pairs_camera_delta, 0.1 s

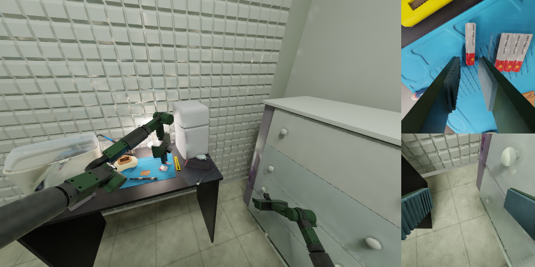R 387 431 838, -3 28 96, 100 4 2, 86. L -222 166 799, 0 89 45, -15 44 -88, 22. Base. Camera 539, 0 -89 -46

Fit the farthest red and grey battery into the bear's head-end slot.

R: position x=+0 y=+0 z=+0 | L: position x=+0 y=+3 z=+2 rotation rx=+0.1 ry=+0.0 rz=+0.1 grip=+1 | base forward=+0 left=+0 turn_left=+0.0
